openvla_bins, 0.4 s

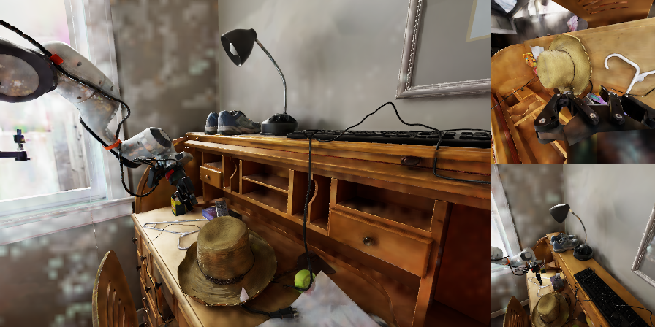R -200 162 756, 52 81 -26, -43 52 74, 60. Camera 458, 1 -98 -18

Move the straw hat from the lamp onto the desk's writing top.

128 128 128 128 128 128 178
